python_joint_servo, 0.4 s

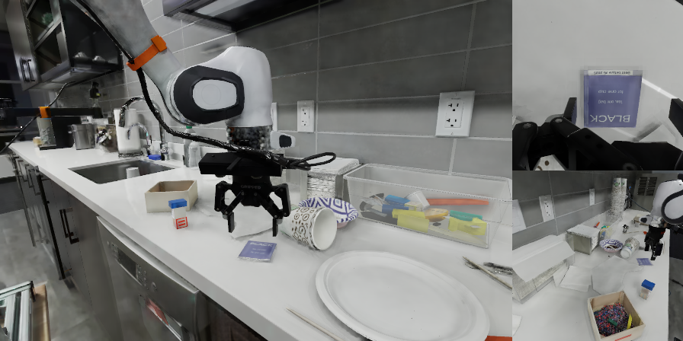R joints -2 1 -15 -141 -1 142 -51, 453 -141 48, -2 -1 -100, -57 82 0, 88. Camera 152 -517 294, 62 75 -23, 76 -65 -4
arm.servo_j([-0.029, 0.017, -0.267, -2.458, -0.009, 2.475, -0.897])
arm.gripper.move(0.088)

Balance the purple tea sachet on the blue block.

arm.servo_j([-0.036, 0.111, -0.257, -2.449, 0.054, 2.563, -0.944])
